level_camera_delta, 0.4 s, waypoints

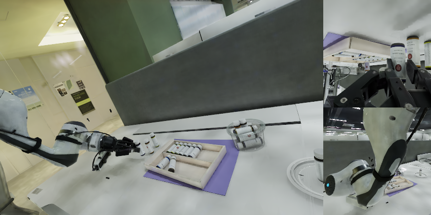R -246 310 663, 86 50 -4, 5 -1 100, 23. Camera 374, -10 24 96, 93 38 0

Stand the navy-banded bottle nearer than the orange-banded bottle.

R501506496499500501477
